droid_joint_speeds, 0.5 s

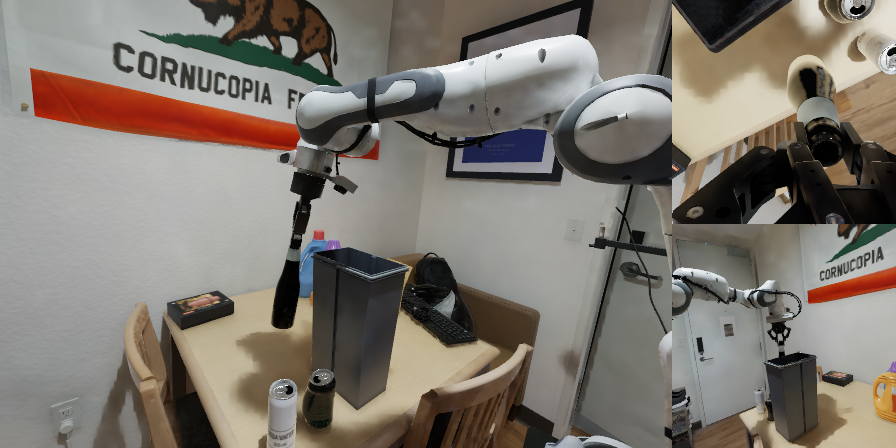R joints 12 18 -12 -82 10 107 -52, 686 47 405, 12 11 -99, -75 66 -1, 29. Camera 194 502 569, 62 -76 -17, -76 -64 7

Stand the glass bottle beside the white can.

[0.05, 0.17, 0.02, -0.01, -0.03, 0.11, 0.10, 1.00]
